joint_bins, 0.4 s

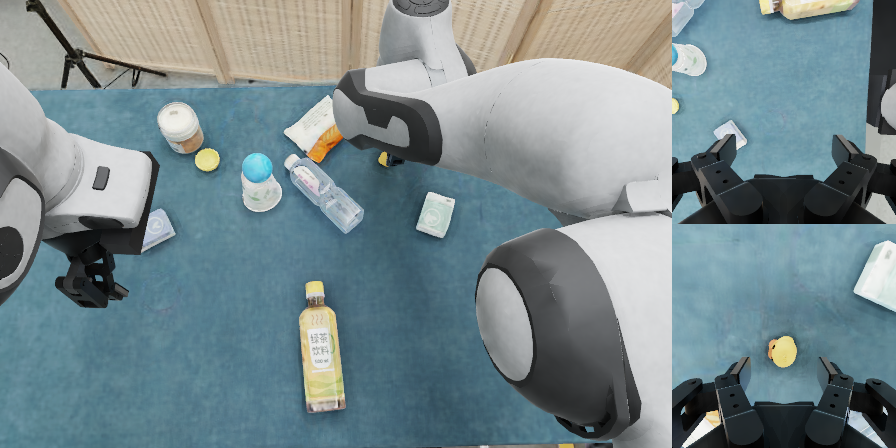R joints 9 38 7 -98 -6 135 56, 647 -67 64, -1 1 -100, -99 -14 1, 60. L joints 0 -40 1 -154 -1 113 44, 327 251 299, -2 -2 -100, -100 -4 2, 85. Camera 166 -6 836, 38 3 -93, 8 -100 0

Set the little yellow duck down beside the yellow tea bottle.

128 130 128 128 128 129 128 180 128 128 128 128 128 128 128 255
